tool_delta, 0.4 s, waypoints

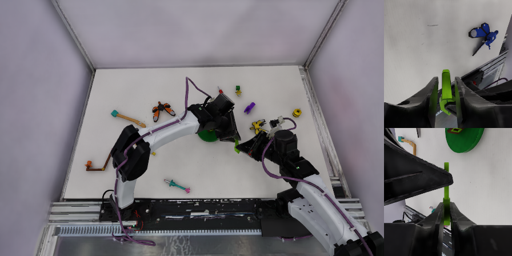R 161 821 362, -57 49 66, 60 80 -8, 9. L 145 827 404, 59 79 19, 80 -60 0, 21. Camera 968, -3 88 48, 100 3 0

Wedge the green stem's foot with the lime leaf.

R499501504498500497491 L500484458494505513499
